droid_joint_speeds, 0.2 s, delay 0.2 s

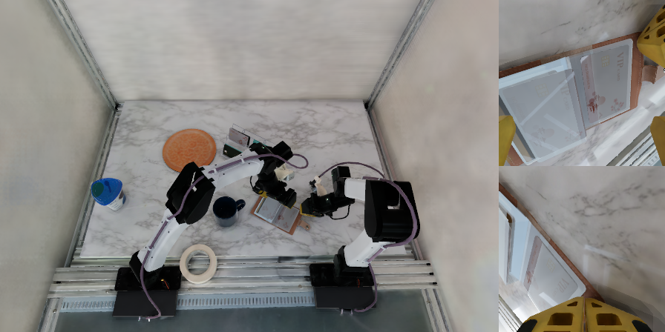R joints -2 94 35 -32 -41 -5, 220 -206 12, 2 65 -76, 2 -76 -65, 0. L joints -51 133 111 -61 22 -15, 245 -112 57, -23 -33 -91, -57 -71 40, 93. Camera -160 16 970, 51 -3 -86, -2 -100 2

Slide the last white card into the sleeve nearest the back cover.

[0.00, 0.00, 0.00, 0.00, 0.00, 0.00, 1.00, 0.05, 0.01, -0.01, 0.00, -0.01, 0.05, 0.00]
